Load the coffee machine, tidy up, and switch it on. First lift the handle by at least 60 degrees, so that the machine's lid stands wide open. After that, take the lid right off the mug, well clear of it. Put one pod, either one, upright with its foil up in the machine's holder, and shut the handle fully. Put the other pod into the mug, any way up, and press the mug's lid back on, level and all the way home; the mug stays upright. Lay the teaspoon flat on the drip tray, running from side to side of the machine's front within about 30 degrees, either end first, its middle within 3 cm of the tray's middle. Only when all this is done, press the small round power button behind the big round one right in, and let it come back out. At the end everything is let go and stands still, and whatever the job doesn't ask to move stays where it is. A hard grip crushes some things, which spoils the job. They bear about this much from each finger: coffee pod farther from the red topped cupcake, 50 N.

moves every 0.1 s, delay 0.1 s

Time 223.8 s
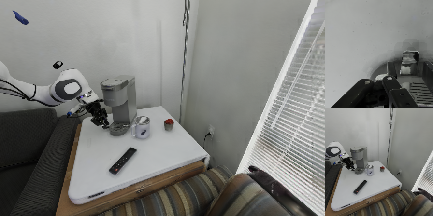C527 R420617414537593500499501600037e357512310

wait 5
R492493500
R483486500
R474477498
R468470495
R469460485
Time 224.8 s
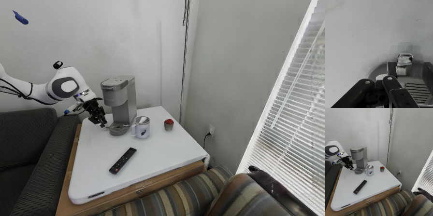C527 R416613415537593501497500600037e354509309

R472453475
R478444464
R482439455
R487434451500500502500
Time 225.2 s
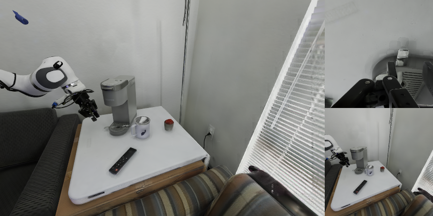C527 R408600412539592502497499600037e345498304

R489432449501498503500
R497431454503492503494
R503430460506488504494
R513434469509483504489
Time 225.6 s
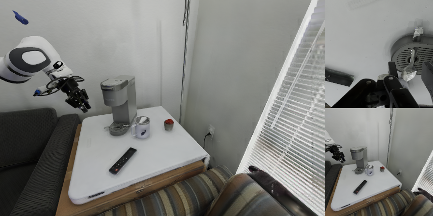C527 R406580401539592504494498600033e339480294

R519437476511479505493
R524441483512477505488
R525443488513476505493
R525444492514475505489
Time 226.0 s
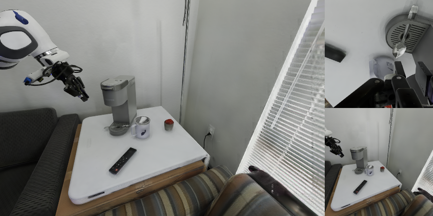C527 R413562395536591519476489596019e342462282

R524443495514475505493
R528442504514475505486
R534441513515475505491
R536450526513480504493
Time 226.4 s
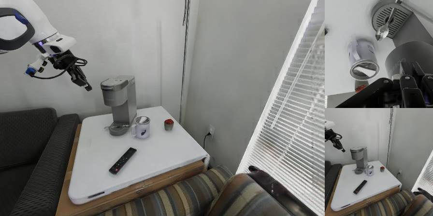C527 R421549393527589536454479586004e356449273

R536458535512486503500
R535466543510490502500
R525477538507494500500
R523487542504497499500
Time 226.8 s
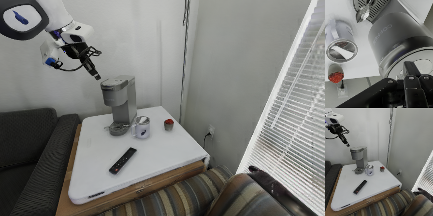C527 R430538398516586548443469576000e370444271

R525494546
R530498554
R528500546
R528503546
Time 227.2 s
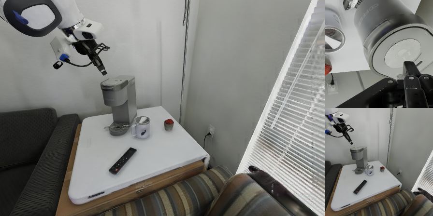C527 R435536407515585550441467574001e372448276

R526505544
R524504544
R523503541
R521503536
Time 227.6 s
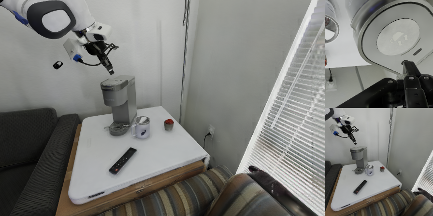C527 R440537415516585549441468574001e373454284

R517504532
R513505528
R511505526
R510505524
